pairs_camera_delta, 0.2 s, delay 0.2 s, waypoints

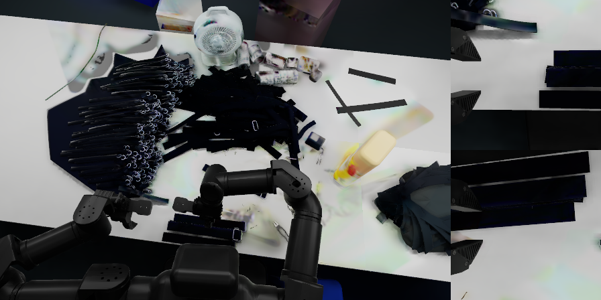R -60 277 1180, 0 39 92, 20 -90 38, 42. L -361 269 1138, 0 39 92, -14 91 -38, 42. Camera 1267, 1 -39 -92

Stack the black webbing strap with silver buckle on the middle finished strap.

R: position x=+30 y=-49 z=+18 rotation rx=-0.5 ry=+0.9 rz=+2.4 grip=+7 | L: position x=+1 y=+0 z=+1 rotation rx=+0.0 ry=-0.4 rz=-0.1 grip=-1
